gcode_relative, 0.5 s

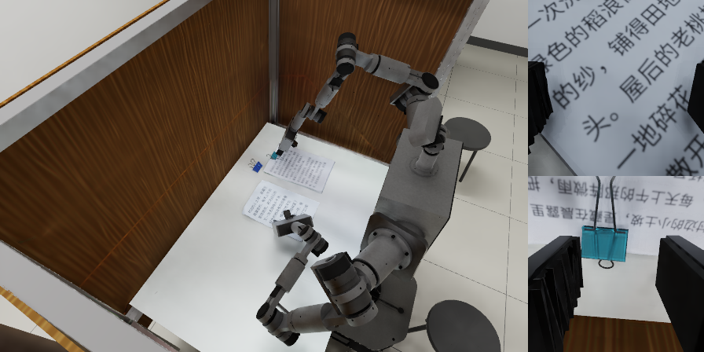R 484 -243 85, 31 5 -95, -15 99 0, 39. L 313 73 31, 43 -43 -79, -71 -70 0, 72. Camera 93 682 1207, 28 -53 -80, -89 -46 0

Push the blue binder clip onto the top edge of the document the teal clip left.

T1 G91 G1 X41.5 Y45.4 Z-4.2 A-0.7 B-4.1 C-3.5 S39.7
T2 G91 G1 X0.0 Y1.1 Z-0.9
